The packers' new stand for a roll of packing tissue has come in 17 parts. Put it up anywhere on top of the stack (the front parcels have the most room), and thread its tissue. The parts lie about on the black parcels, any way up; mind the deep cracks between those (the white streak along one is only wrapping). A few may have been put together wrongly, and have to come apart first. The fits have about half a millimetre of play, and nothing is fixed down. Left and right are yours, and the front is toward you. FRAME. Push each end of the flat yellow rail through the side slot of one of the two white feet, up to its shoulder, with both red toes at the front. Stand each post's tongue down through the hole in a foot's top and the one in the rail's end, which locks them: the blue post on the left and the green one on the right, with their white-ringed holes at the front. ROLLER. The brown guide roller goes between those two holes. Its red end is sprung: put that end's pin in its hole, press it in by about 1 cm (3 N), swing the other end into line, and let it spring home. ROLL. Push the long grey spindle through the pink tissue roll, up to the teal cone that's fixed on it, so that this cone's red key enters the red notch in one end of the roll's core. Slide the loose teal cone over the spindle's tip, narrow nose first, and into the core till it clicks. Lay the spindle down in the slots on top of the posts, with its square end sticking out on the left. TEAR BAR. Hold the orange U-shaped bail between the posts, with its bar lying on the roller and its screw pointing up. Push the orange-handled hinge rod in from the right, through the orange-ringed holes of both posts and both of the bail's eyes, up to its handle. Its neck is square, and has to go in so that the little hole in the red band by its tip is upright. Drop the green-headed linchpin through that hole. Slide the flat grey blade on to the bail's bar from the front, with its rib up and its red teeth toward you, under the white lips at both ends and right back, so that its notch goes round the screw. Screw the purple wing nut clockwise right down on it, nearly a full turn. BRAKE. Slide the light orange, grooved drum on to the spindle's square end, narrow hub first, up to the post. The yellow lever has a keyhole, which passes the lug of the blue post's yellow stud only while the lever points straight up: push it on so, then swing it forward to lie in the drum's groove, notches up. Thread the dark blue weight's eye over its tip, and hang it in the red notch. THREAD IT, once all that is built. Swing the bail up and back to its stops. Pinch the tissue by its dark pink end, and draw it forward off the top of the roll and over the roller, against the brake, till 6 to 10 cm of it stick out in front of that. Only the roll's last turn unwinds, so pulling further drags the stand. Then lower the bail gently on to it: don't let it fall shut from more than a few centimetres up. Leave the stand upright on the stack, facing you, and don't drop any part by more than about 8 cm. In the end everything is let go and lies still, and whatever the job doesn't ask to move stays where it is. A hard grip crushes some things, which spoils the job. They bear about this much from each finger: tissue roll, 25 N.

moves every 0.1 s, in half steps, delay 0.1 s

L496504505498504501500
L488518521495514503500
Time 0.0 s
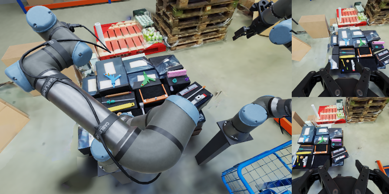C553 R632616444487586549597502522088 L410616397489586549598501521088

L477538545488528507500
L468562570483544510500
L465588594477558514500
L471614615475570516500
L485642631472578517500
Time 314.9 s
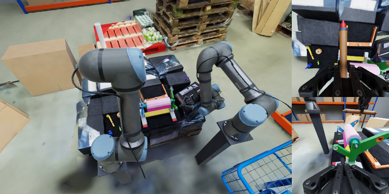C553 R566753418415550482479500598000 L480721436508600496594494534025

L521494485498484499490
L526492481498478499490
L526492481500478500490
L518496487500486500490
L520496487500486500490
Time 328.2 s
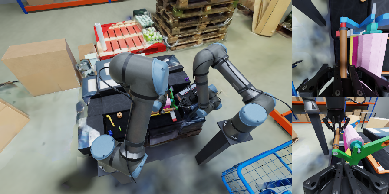C553 R560753416415550482479500598000 L523749402501600501479499598025

R496500499
R496500499
R496500501
R494502500
R496502499
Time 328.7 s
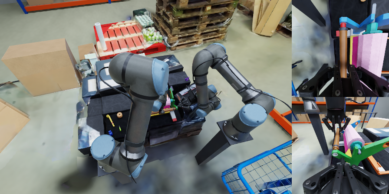C553 R559753416415550482479500598000 L523749402501600501479499598025

R496500499
R496500499
R494500498
R496498499
R498498499
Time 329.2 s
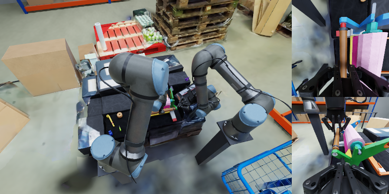C553 R558754416415550482479500598000 L523749402501600501479499598025

hold
hold
hold
R510500503 L500500500500500500516
R520500504 L500500500500500500516
R529500506 L500488500500500500516
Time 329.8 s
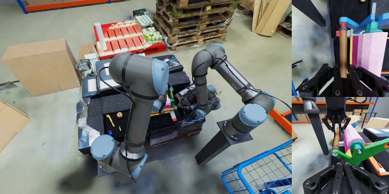C553 R559754416415550482479500598000 L523749402501600501479499598028

R527500506 L500478500500500500510
R519500506 L500478500
R513500504 L500480500
R510498501 L500482500
R512498501 L500478500
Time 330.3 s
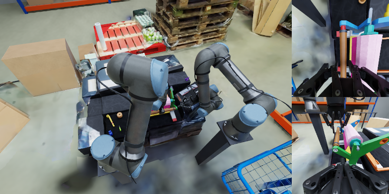C553 R563754417415550482479500598000 L522745402501600501479499598040

R510500501 L500480500
R510500503 L500480500
R508500502 L500482500
R508500502 L500486500
R504500501 L500488500
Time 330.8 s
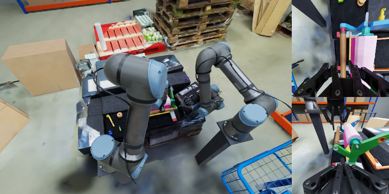C553 R565754417415550482479500598000 L522741402501600501479499598040

L502488501
L502488501
L502488501
L500490500
L499490502
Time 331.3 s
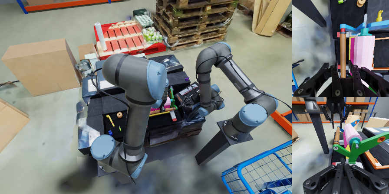C553 R566754417415550482479500598000 L523739401501600501479499598040

L499490502
L499492502
L500492500
L500492500
L500492500
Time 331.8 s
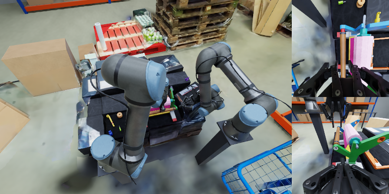C553 R566754417415550482479500598000 L523737401501600501479499598040

L500494500
L499494502
L499492502
L499492502
L500492500
